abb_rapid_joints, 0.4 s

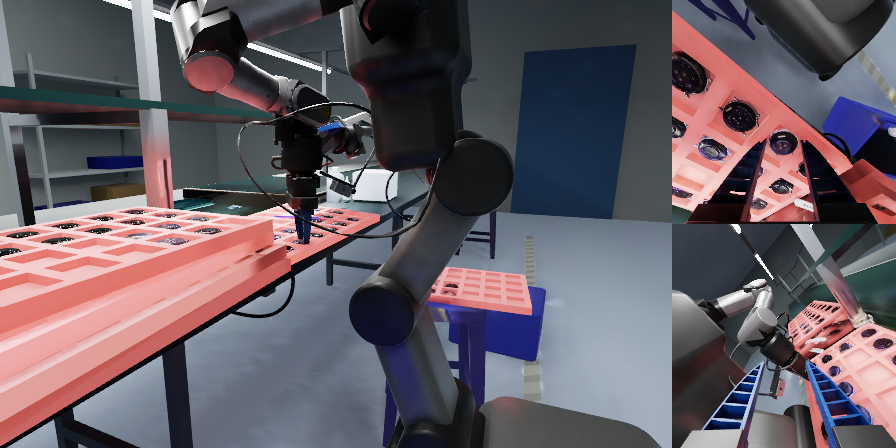R joints -5 -59 24 -98 31 -70 20, 242 -97 238, 1 100 0, 74 0 -67, 59. L joints -70 39 -96 -123 -128 -74 -55, 196 70 25, 1 0 -100, -63 78 -1, 49. Camera -201 862 245, 36 -91 -21, -93 -37 0
T_ROB_R: MoveAbsJ [-4.6,-58.7,24.0,-98.3,31.3,-69.6,19.7], vmax, fine, tool0;
T_ROB_R: g_MoveTo 58.8;
T_ROB_L: MoveAbsJ [-69.9,39.4,-95.6,-122.9,-127.7,-74.4,-55.5], vmax, fine, tool0;
T_ROB_L: g_MoveTo 48.5;

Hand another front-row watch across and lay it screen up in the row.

T_ROB_R: g_MoveTo 60.1;
T_ROB_L: MoveAbsJ [-72.0,39.4,-97.3,-123.1,-126.9,-72.8,-56.9], vmax, fine, tool0;
T_ROB_L: g_MoveTo 32.2;
